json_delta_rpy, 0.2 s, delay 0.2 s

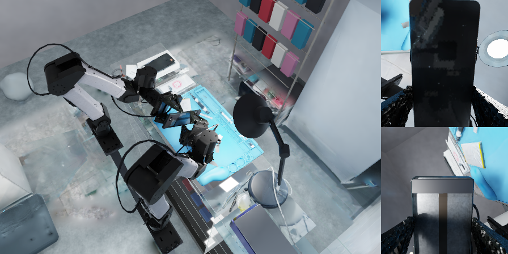R 286 -2 141, 27 95 -16, -52 0 -85, 74. L 247 23 164, 23 -96 -14, 51 0 86, 74. Camera -39 -493 1038, 30 44 -85, 83 -56 0

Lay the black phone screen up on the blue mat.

{"right": {"grip": 0.66}, "left": {"rotation": {"roll": 0.1, "pitch": 0.1, "yaw": 0.0}, "grip": 0.61}}
